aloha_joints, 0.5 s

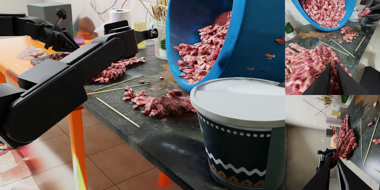R joints -27 -4 14 -80 -80 -14 58, 522 55 187, 36 92 -16, 10 -21 -97, 17. L joints 20 -45 -21 76 45 -43 -19, 490 280 118, 60 -68 -42, -74 -67 1, 14. Camera 69 -748 389, 52 76 -38, 82 -57 0
[0.350, -0.793, -0.371, 1.324, 0.787, -0.755, -0.331, 0.14, -0.478, -0.061, 0.250, -1.392, -1.394, -0.248, 1.012, 0.17]

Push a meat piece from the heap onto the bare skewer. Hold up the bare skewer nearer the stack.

[0.241, -0.565, -0.343, 1.563, 0.656, -0.198, -0.537, 0.23, -0.478, -0.061, 0.250, -1.392, -1.394, -0.248, 1.012, 0.02]
